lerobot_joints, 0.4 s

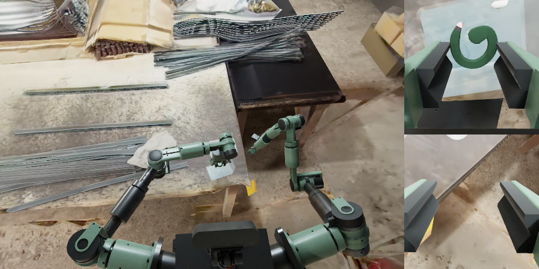R joints 142 -84 -78 -86 21 123 -31, 544 -253 132, 20 22 -95, 73 -68 0, 48. L joints 1 107 -7 -49 -81 84 -86, 472 -60 104, 10 2 -99, 10 -99 -1, 34. Camera -117 48 1321, 55 -1 -84, -6 -100 -2
{"right_j1.pos": 141.8, "right_j2.pos": -83.7, "right_j3.pos": -78.0, "right_j4.pos": -86.1, "right_j5.pos": 21.0, "right_j6.pos": 123.0, "right_j7.pos": -31.3, "right_grip.pos": 63, "left_j1.pos": 0.9, "left_j2.pos": 106.5, "left_j3.pos": -7.2, "left_j4.pos": -49.3, "left_j5.pos": -80.6, "left_j6.pos": 84.5, "left_j7.pos": -86.4, "left_grip.pos": 46}

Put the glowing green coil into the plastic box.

{"right_j1.pos": 141.8, "right_j2.pos": -83.7, "right_j3.pos": -78.0, "right_j4.pos": -86.1, "right_j5.pos": 21.0, "right_j6.pos": 123.0, "right_j7.pos": -31.3, "right_grip.pos": 64, "left_j1.pos": 2.2, "left_j2.pos": 107.1, "left_j3.pos": -6.2, "left_j4.pos": -48.4, "left_j5.pos": -80.0, "left_j6.pos": 83.1, "left_j7.pos": -86.0, "left_grip.pos": 43}
